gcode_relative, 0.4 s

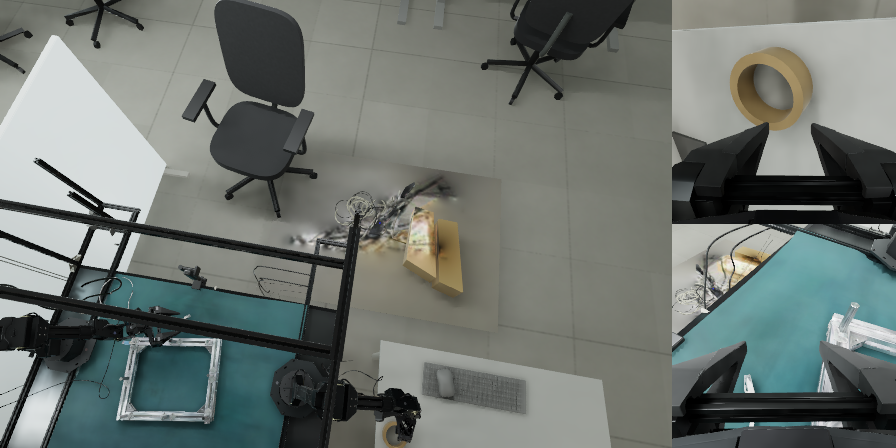R -155 -39 122, -37 87 -34, 89 43 14, 65. L 56 874 79, 39 0 -92, -92 0 -39, 38. Camera -107 601 1652, -34 -6 -94, -17 99 0

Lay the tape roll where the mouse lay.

T2 G91 G1 X1.4 Y-8.4 Z-34.4 A0.3 B1.5 C0.1 S37.4
